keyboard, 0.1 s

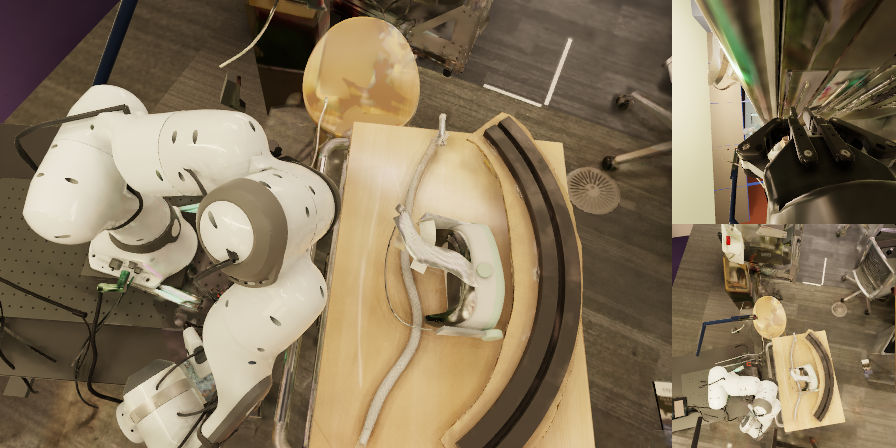R -83 893 231, 80 10 59, -10 99 -4, 19. Camera 806, 0 90 43, 100 0 0

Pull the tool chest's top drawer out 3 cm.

> d2 f2 s1 i1 e1
